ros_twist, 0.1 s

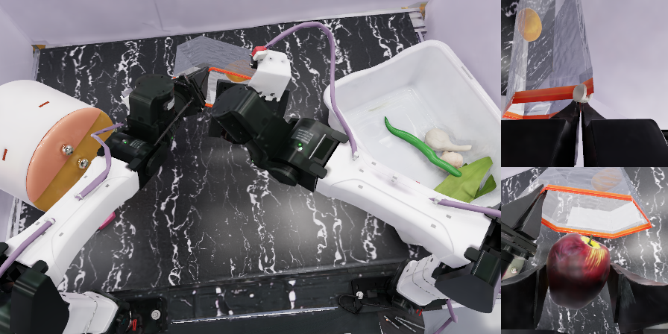R 341 13 242, 82 16 -55, -3 -95 -32, 69. L 444 80 240, 89 -22 -39, 45 29 85, 1. Camera 17 10 825, 35 -2 -94, -9 -100 -1

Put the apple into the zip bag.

right_twist: {linear: {x: 0.000, y: 0.000, z: 0.000}, angular: {x: 0.00, y: 0.02, z: 0.03}}
right_gripper: {position: 0.029}
left_twist: {linear: {x: 0.000, y: 0.000, z: 0.000}, angular: {x: 0.00, y: 0.00, z: 0.00}}
left_gripper: {position: 0.000}
